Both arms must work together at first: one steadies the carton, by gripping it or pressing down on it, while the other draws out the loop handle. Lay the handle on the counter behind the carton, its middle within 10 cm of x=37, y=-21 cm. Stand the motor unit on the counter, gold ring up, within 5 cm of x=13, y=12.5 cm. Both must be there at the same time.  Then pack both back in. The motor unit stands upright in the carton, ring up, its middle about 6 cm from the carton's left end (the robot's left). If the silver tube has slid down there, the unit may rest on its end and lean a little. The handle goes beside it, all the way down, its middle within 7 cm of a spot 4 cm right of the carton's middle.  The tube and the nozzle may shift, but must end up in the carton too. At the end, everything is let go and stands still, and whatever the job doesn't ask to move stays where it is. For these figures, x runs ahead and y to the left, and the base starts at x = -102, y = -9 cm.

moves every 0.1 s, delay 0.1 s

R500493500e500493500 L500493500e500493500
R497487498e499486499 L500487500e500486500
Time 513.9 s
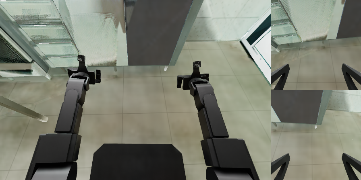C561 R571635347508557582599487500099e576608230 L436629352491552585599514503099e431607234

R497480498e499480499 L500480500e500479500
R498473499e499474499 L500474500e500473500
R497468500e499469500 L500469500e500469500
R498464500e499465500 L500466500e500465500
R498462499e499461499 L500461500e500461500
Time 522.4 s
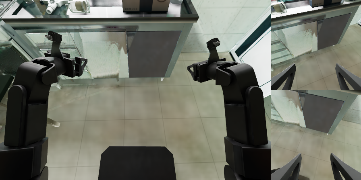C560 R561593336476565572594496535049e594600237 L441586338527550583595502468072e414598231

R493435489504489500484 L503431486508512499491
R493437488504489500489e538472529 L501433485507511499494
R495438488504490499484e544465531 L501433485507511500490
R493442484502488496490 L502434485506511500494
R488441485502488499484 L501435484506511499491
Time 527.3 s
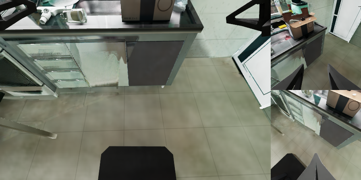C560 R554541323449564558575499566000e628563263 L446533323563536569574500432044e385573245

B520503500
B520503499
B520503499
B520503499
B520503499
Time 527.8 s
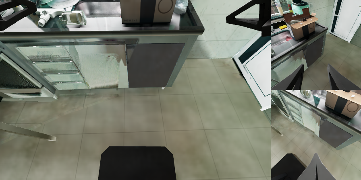C561 R552539321449564558575499566000e626561261 L445531321563536569574500433044e383570243

B520503499
B520503500
B520503500
B520502499
B520502499
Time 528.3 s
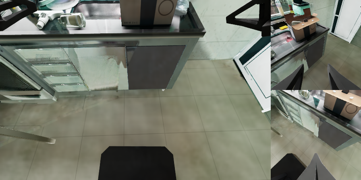C561 R552542320449564558575499566000e626565261 L445534321563536569574500432044e383574243

B520502499
B520503499
B520503499
B520503499
B520503499
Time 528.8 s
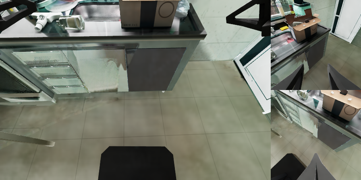C561 R554541321449564558575499566000e628564261 L447533321563536569574500433044e385573243

B520503500
B520503500
B520503499
B520503499
B520503499
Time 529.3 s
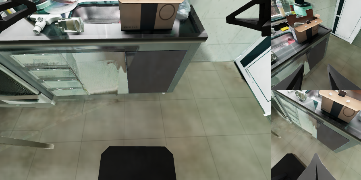C561 R556541321450564558576499566000e629563261 L448532322563536568573500432044e386572245

B520503499
B520502499
B520502499
B520502499
B520503499
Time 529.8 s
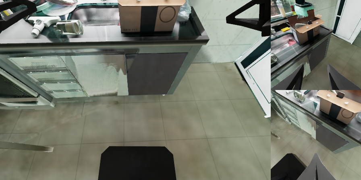C561 R553542320450564558575499566000e626564261 L445534321563536568573500432044e383573244

B520503500
B520503499
B520503499
B520503499
B520503500
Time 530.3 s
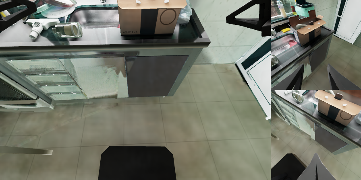C561 R550542321449564558575499566000e624564262 L443534321562536569574500433044e382573243

B520503500
B520503499
B520503499
B520502499
B520502499
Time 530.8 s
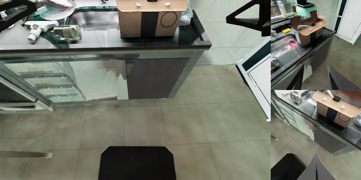C561 R555542321449564558575499566000e629564262 L448534321562536569574500433044e387573243

B520502500
B520503499
B520503499
B520503499
B520503499
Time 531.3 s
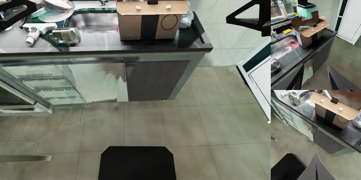C561 R551543322450564559576499565000e623566262 L443535324564536568573500431044e380575248

B520503499
B520503499
B520503500
B520503500
B520503499
